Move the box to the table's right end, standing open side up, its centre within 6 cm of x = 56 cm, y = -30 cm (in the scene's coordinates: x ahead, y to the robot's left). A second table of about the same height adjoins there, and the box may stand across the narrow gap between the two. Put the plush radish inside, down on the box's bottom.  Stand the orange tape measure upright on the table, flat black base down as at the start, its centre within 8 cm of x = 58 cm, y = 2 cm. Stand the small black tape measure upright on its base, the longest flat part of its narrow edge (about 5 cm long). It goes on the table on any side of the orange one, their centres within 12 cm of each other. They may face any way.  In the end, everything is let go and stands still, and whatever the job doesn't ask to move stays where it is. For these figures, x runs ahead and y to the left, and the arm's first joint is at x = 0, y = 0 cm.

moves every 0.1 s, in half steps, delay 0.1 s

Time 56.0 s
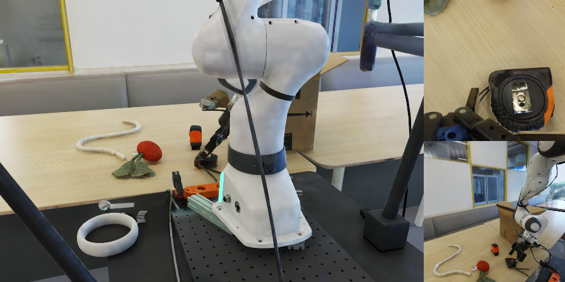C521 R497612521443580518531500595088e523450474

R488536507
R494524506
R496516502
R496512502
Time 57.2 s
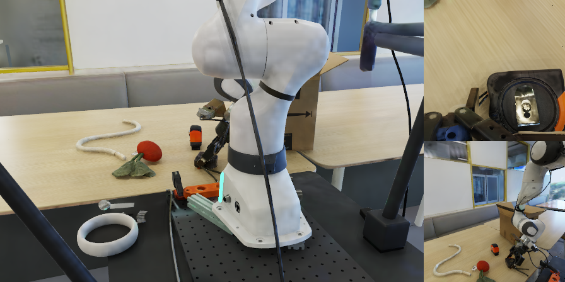C521 R495617522442580517529501596088e522455481

hold
R498496499
R498496499
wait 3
R500496500500500500460
R500496500500500500460
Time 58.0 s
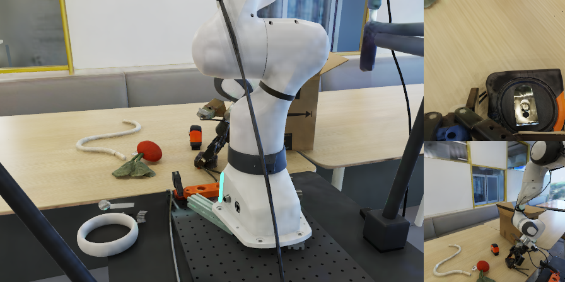C521 R495617522442580517529501596086e522455481

R500496500500500500460
R500496500500500500460
R501496498500500500460
R501496498500500500460
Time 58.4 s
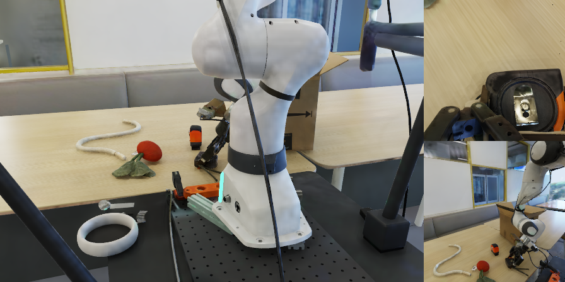C521 R495617522442580517529501596068e522455480

R501498498500500500460
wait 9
R501472498498500492490
R501446498497498486490
R476414508494488470490
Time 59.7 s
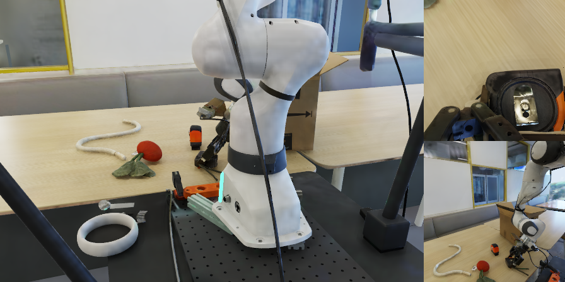C521 R496615522444581517529500596068e521452477

R451392516493480460490
R446406517494482465490
R424412536497482469490
R449446526499490480490
